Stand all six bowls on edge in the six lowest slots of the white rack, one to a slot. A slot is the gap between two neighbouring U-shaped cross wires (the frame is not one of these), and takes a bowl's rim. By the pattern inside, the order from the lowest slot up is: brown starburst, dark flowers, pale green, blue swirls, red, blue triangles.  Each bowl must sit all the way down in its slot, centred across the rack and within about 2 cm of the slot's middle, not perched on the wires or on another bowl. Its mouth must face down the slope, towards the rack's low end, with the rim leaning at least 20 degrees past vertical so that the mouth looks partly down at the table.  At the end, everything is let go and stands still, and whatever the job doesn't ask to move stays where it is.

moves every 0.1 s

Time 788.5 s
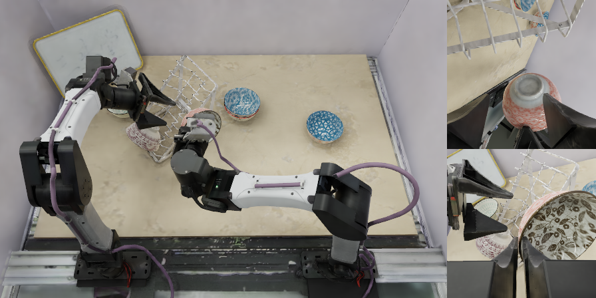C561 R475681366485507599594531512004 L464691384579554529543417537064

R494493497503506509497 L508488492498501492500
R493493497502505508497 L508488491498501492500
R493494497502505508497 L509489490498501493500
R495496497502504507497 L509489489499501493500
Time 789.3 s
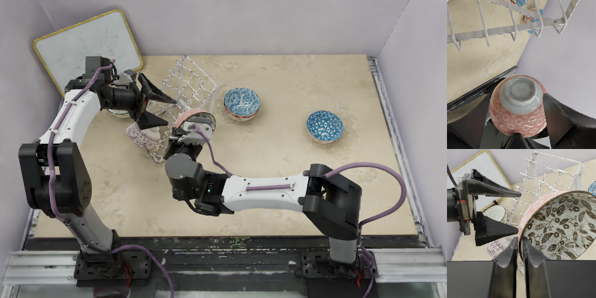C561 R472679365488504599592538510004 L465689383581551528538417542064

R500500499500502503497 L506494493502503496500
L506495494502503496500
L504496496502502497500
L502498498
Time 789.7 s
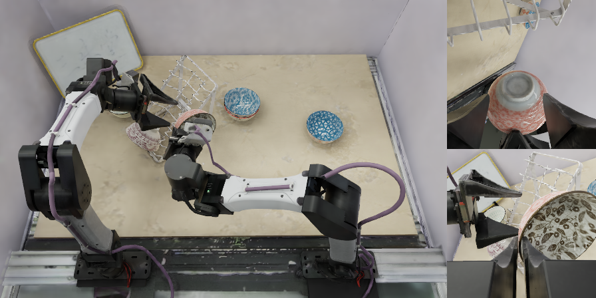C561 R472679365489503599592539508004 L467687381583548527536416540064

hold
hold
hold
hold
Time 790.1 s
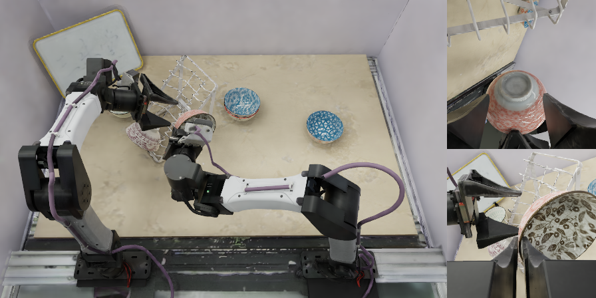C561 R472679365490503599591540508004 L467687381584547527535415539064

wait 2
L506501500502499502500
L513502500504497503500
L519503498504498503505
L518504500504497504505
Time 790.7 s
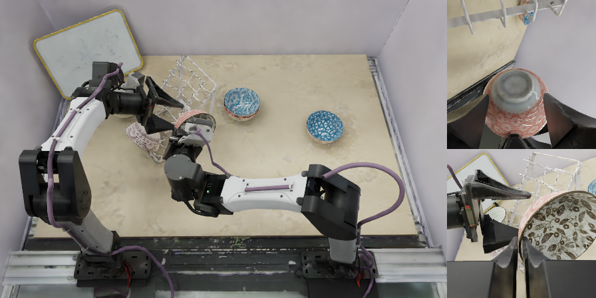C561 R472679365490503599591540508004 L471687378584547527536414537067

L513505504503497504500
L507507507502496504500
L505508506501496503500
L504508505501497503500
